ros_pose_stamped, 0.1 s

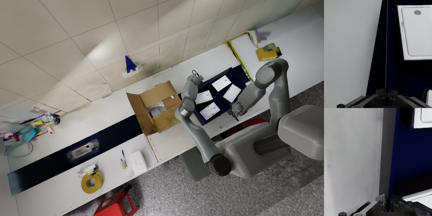R 254 -286 117, 12 -40 -91, 99 15 6, 7. L 570 -172 106, 5 -64 -77, -100 -10 1, 3. Camera 206 441 1400, 24 -11 -96, -44 -90 0
right_pose: {position: {x: 0.2544, y: -0.2858, z: 0.1172}, orientation: {x: 0.642, y: 0.736, z: -0.114, w: 0.180}}
right_gripper: {position: 0.0069}
left_pose: {position: {x: 0.5701, y: -0.1716, z: 0.1062}, orientation: {x: 0.699, y: -0.630, z: 0.246, w: 0.232}}
left_gripper: {position: 0.0033}

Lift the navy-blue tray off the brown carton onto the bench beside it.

right_pose: {position: {x: 0.2536, y: -0.2853, z: 0.1121}, orientation: {x: 0.641, y: 0.737, z: -0.115, w: 0.179}}
right_gripper: {position: 0.0000}
left_pose: {position: {x: 0.5692, y: -0.1756, z: 0.1033}, orientation: {x: 0.698, y: -0.629, z: 0.249, w: 0.236}}
left_gripper: {position: 0.0000}
